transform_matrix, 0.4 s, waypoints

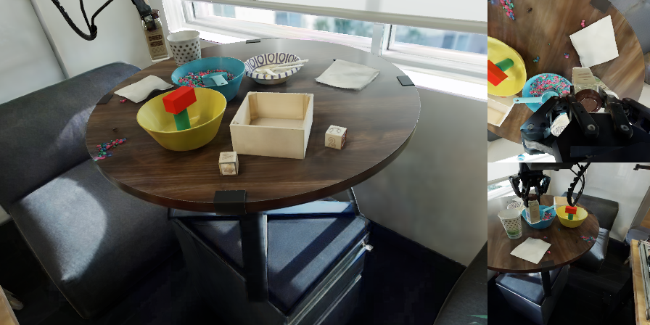R 625 161 172, 14 -5 -99, 43 90 1, 44. Camera 227 -580 371, 51 61 -61, 71 -70 -11
matrix: -0.892 0.430 0.140 0.625 0.426 0.903 -0.053 0.161 -0.149 0.012 -0.989 0.172; gripper: 0.044

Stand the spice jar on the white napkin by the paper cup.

matrix: -0.900 0.407 0.157 0.600 0.401 0.913 -0.072 0.220 -0.173 -0.002 -0.985 0.161; gripper: 0.004
